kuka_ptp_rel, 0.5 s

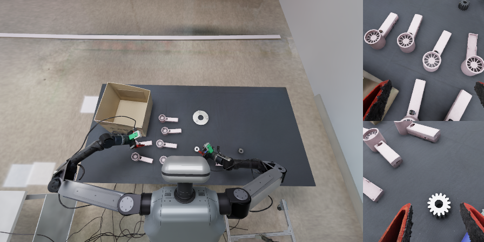R joints -1 118 -35 -87 -46 70, 319 -143 112, 53 62 -58, 65 -74 -20, 47. L joints -38 100 -50 -13 47 28, 362 279 248, 24 -64 -73, -94 -34 -2, 81. Camera 73 28 1246, 39 -2 -92, -1 -100 2

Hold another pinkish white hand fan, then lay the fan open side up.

R: PTP_REL {A1 6.59, A2 7.42, A3 -5.57, A4 22.18, A5 9.23, A6 -32.09}
R: GRIP(48.0)
L: PTP_REL {A1 16.86, A2 12.89, A3 -3.49, A4 29.61, A5 -3.88, A6 -19.98}
L: GRIP(81.6)
